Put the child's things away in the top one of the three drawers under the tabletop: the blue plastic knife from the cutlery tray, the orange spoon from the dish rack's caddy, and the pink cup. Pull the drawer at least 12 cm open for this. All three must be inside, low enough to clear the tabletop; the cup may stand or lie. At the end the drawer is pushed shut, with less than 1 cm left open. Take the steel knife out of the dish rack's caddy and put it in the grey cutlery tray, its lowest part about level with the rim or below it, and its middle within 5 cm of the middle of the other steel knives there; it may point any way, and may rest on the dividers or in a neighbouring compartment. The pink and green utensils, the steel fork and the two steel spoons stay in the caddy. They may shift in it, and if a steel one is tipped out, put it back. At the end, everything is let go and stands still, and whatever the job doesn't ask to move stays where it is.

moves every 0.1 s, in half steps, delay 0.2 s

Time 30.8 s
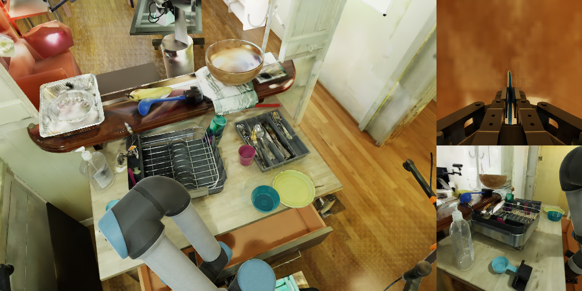C553 R463811323503596529523528407007

R490474490515524481517
R489464487514544493517
R493466486508554512506
R495472487506562528500
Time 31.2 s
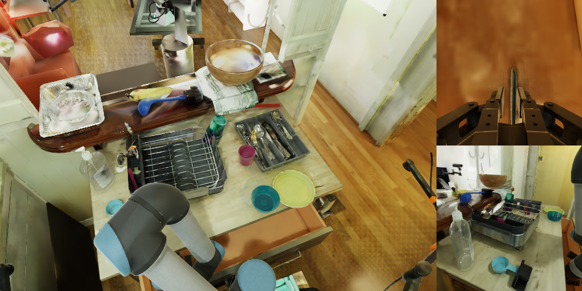C553 R463809321513593533516531406021

R492474488506562530500
R490476490506562530500
R490478490506562530500
R490472490506560528500
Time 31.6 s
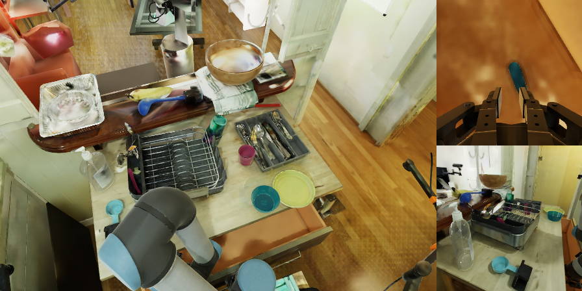C553 R462804319511594532476534409024

R490466488506558528500
R493446484505536524500
R496434481502516519500
R503416476496500507500
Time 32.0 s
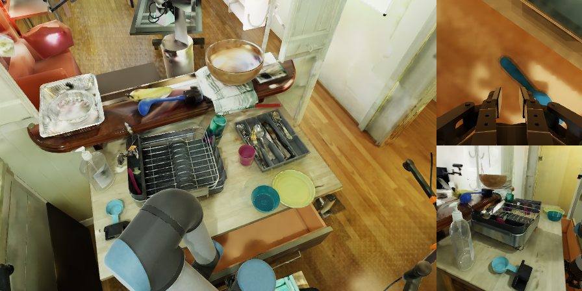C553 R460800317507594532443530424024

R506410475491500502500
R505398479486502499500
R502394484483502502500
R498380491480504506500
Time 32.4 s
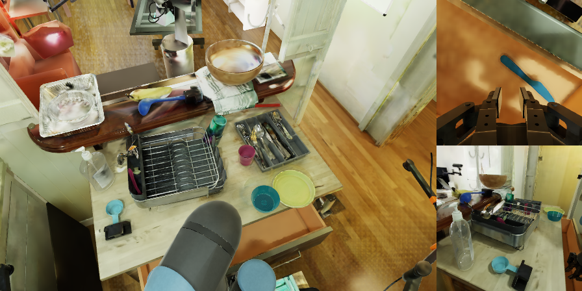C553 R460787313503595530436525427024

R495372493477502509500
R488358508475504509500
R483352521475504509500
R477358550478506505500
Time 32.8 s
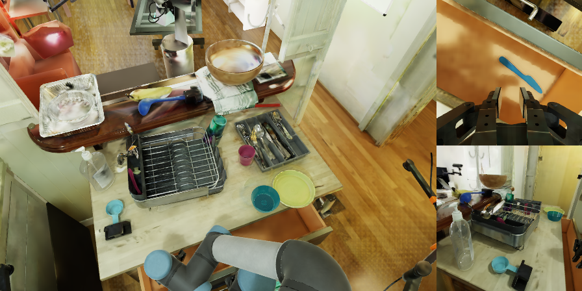C553 R461764310501599516434512426024

R472368570483506502500
R465386595488506499500
R462396606491508496500
R460406616491508494500
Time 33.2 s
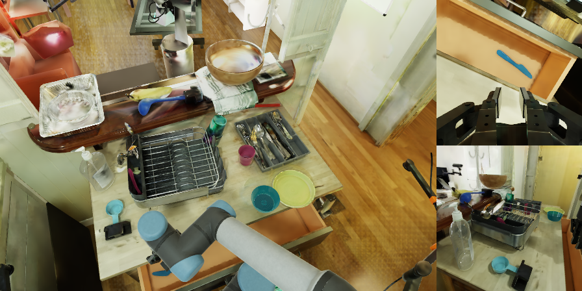C553 R457739319499600502431501427024

R460408616493508494500
R461410618493506494500
R461410618493506494500
R461412618493506494500
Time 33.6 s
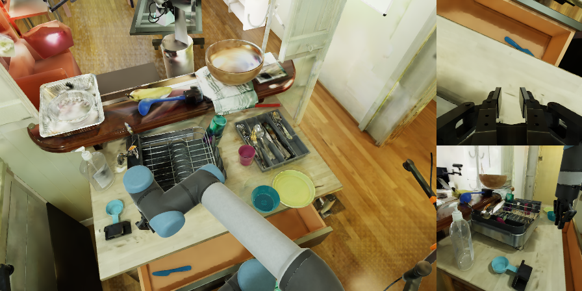C553 R450722339502600497428499431024

R459414618493506494500
R456420621493506492500
R452426624493506492500
R449444620495508495500
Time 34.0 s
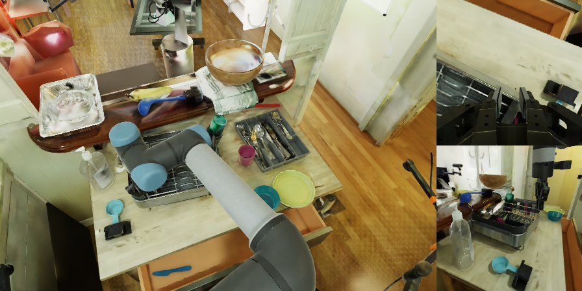C553 R442706360506600492425499433024

R448456613495508495500
R447476609495506495500
R445484607495504495500
R442502604497504497500
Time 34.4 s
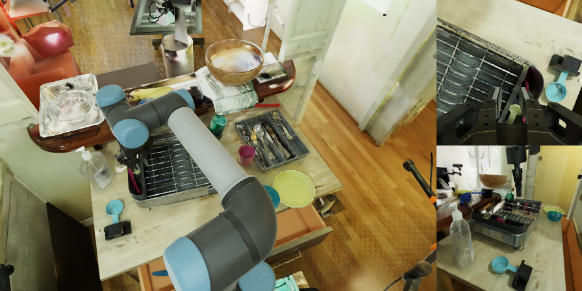C553 R433696381509599488423500437024

R440510601497506497500
R439516597497506497500
R442516596497506497500
R455514574
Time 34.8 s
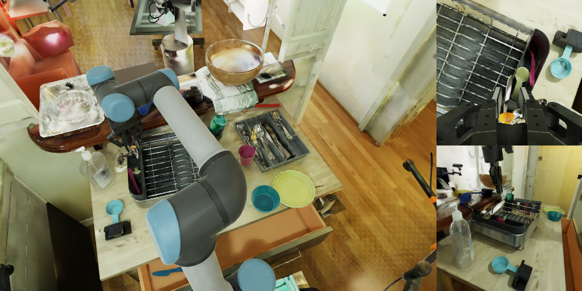C553 R422697400511598485421500439024

R467510556498502498500
R486504526
R493502513
hold
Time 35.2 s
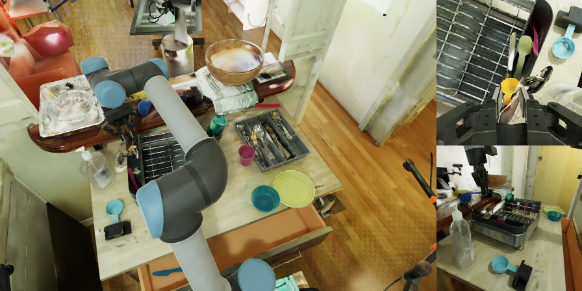C553 R414699412512598484420500440024

hold
hold
R500514500500502500522
R502530498500502500522
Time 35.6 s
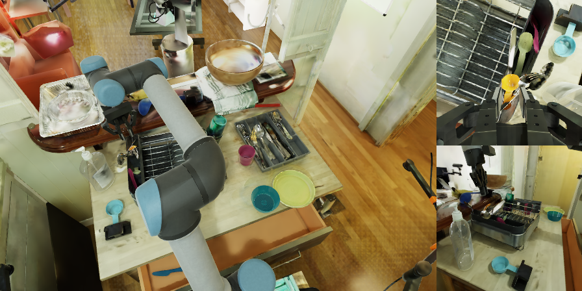C553 R414699413512598483420500440024

R503544497500500500520
R505544495500500500508
R505538495
R506534493
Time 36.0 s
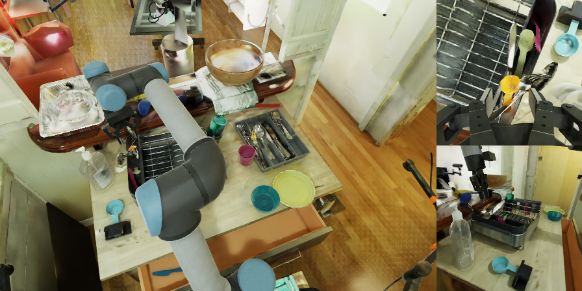C553 R414705412512598483419500441045

R506530493
R506528493
R505526495
R505524495
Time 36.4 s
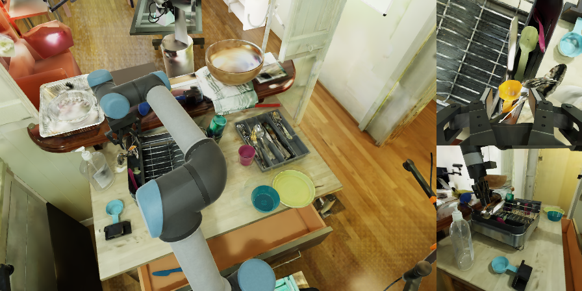C553 R414712411513598483419500441045

R505514495
R503502497
R502494498
R502496500
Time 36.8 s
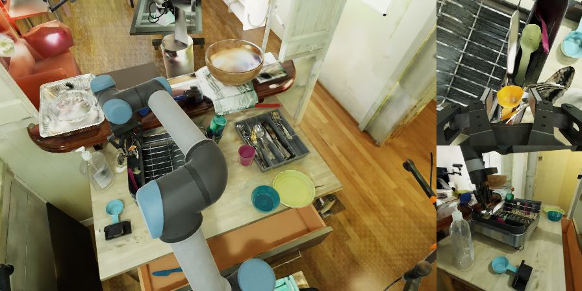C553 R415717411513598483419500441045

R502496500
R502496500
hold
hold
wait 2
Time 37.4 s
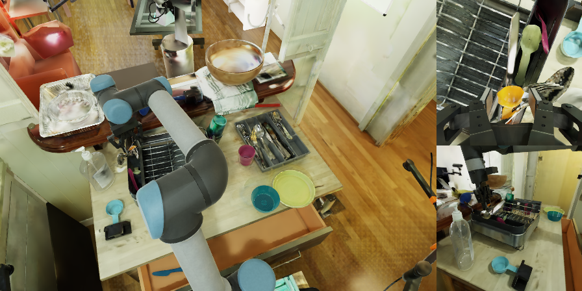C553 R415716411512598483419500441045

R500500500500500500460
R500500500500500500460
R500500500500500500460
R500500500500500500471
R507484489500500500470
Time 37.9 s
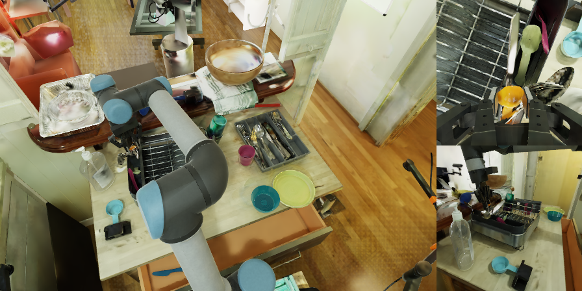C553 R415716411512598483419500441030

R513468478500500500470
R517456469
R517454469
R517452469
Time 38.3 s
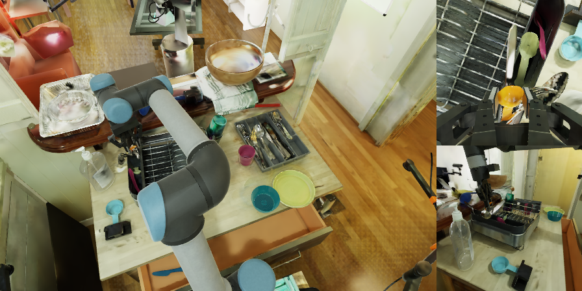C553 R417713408512598483419500441030

R518452467
R516454467
R516454467
R516452467
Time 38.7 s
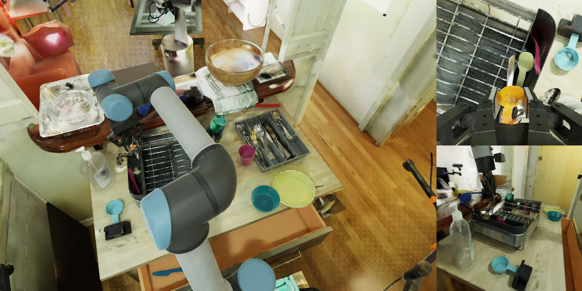C553 R420704403512598483419500441030

R516452467
R517454463
R517458461
R519464451496500499490
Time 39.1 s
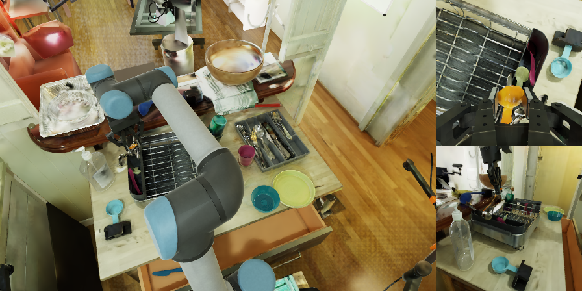C553 R423695397512598483419500441030

R523472442
R532490411491502494490
R540502386490504492490
R545516363486504489490
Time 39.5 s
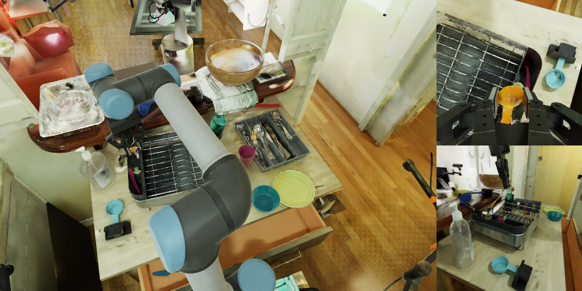C553 R427690390513597481419499441030

R548522359486504491490
R550534358486504491490
R549542361487504493490
R547552363487504493490
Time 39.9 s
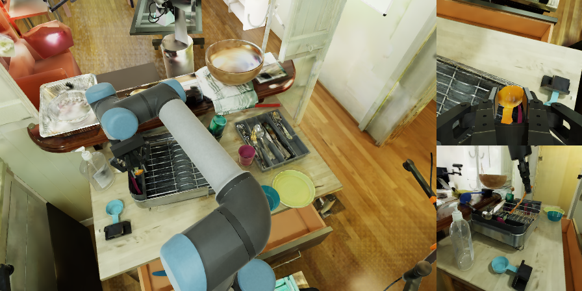C553 R436692365518594473417500443030

R546556367489504493490
R544562368490504492490
R545564371491502494490
R545570373491502494490
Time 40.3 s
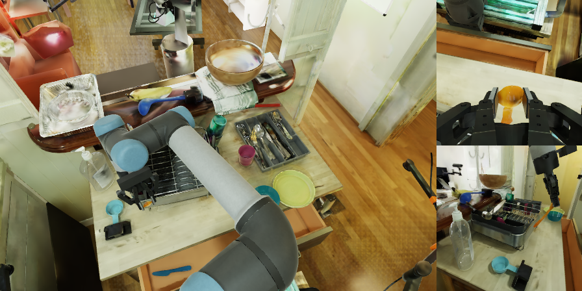C553 R445701340522591465416499446030

R544570375491502494490
R542588386491502494490
R541602400493502494490
R534626432
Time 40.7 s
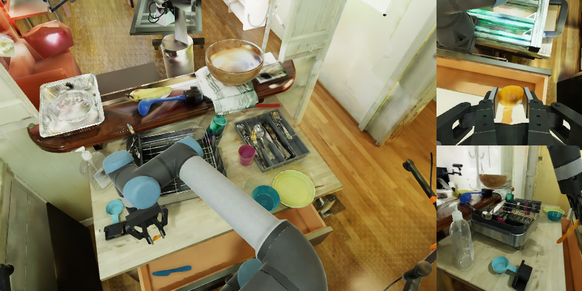C553 R454714317525588460415500447030

R528636455
R519638480509500506490
R514632491516500512490
R507624506529500519490
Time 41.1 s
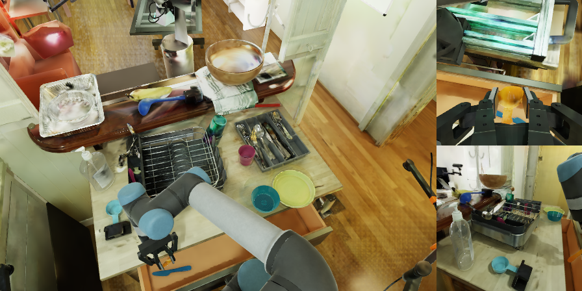C553 R460736305526587458415500448030

R504622511534500520490
R501618515540500523490
R501616515538500523490
R501610515534500520490
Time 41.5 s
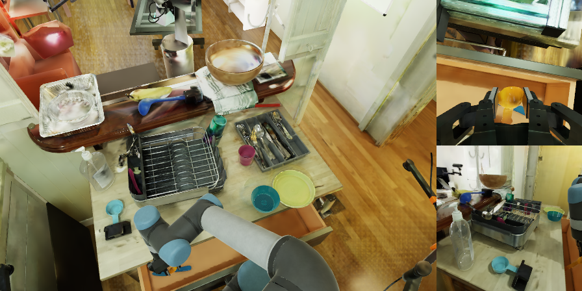C553 R461759306515596475415500448030

R501604513531500517490
R500596510526500514490
R498592510522500513490
R495588511518500510490
